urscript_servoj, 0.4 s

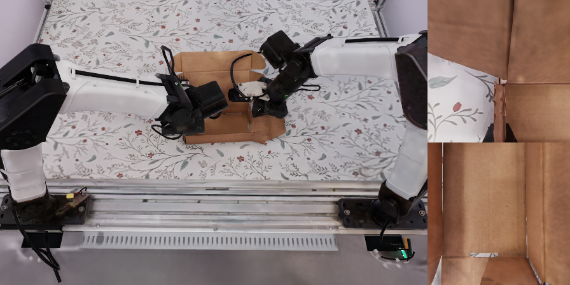R joints 38 111 69 -36 -22 -53, 264 -108 37, -7 42 -90, 100 8 -4, 0. L joints -63 114 73 -41 -22 -66, 230 82 36, 41 3 -91, 6 -100 -1, 8. Camera -179 13 750, 45 -1 -90, 1 -100 2
servoj([0.6686, 1.9450, 1.2120, -0.6197, -0.3921, -0.9252]) # right
rq_move(255) # right
servoj([-1.1011, 1.9840, 1.2768, -0.7075, -0.3812, -1.1475]) # left
rq_move(233) # left

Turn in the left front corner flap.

servoj([0.7173, 1.6466, 1.0245, -0.6849, -0.3625, -0.8674]) # right
rq_move(238) # left
